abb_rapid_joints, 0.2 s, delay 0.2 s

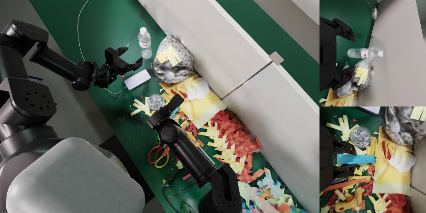R joints -70 -9 108 -92 -135 2 -68, 358 94 40, 26 5 -96, 17 -98 -1, 38. L joints -29 81 -92 -109 71 -47 51, 418 467 139, 88 31 -35, 34 -94 1, 92. Camera 233 -11 940, 14 19 -97, 81 -58 0
T_ROB_R: MoveAbsJ [-70.0,-9.0,108.0,-92.3,-135.0,2.1,-68.0], vmax, fine, tool0;
T_ROB_R: g_MoveTo 37.7;
T_ROB_L: MoveAbsJ [-28.7,81.4,-91.9,-108.7,71.4,-46.7,50.9], vmax, fine, tool0;
T_ROB_L: g_MoveTo 92.3;

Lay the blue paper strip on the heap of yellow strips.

T_ROB_R: MoveAbsJ [-68.2,-10.5,105.0,-94.4,-133.5,3.3,-71.0], vmax, fine, tool0;
T_ROB_R: g_MoveTo 50.9;
T_ROB_L: g_MoveTo 92.0;
